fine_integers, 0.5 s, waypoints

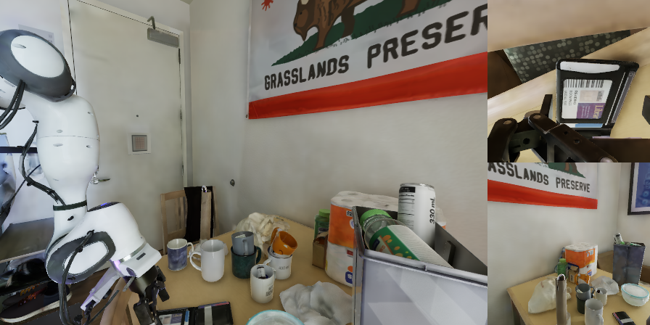R 381 57 30, 32 -16 -93, 47 88 1, 87. Camera 247 -464 517, 62 78 -12, 78 -62 1
38134,5707,2972,6789,26970,-1102,8740

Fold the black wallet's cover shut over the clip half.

38171,5427,750,6952,26916,-1171,8743
